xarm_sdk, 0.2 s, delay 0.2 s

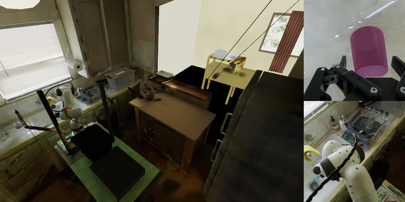R 638 -45 56, 43 -29 -86, 56 83 -1, 84. Camera -1650 438 1621, 54 -62 -57, -75 -66 0
arm.set_servo_cartesian([638.5, -44.6, 56.2, -179.7, 31.2, 146.1])
arm.set_gripper_position(849)

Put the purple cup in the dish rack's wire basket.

arm.set_servo_cartesian([638.9, -44.4, 56.8, -180.0, 31.0, 146.2])
arm.set_gripper_position(848)
